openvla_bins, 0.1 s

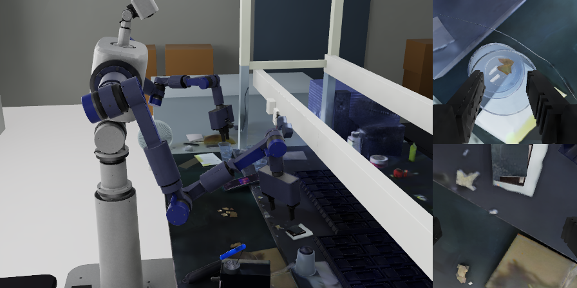R 220 226 1626, 16 88 45, 61 27 -74, 82. L 44 -28 2327, 18 96 23, -53 29 -80, 28. Camera 869, 0 -94 -34

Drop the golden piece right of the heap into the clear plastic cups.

128 128 128 128 128 128 254 120 123 123 128 128 128 211
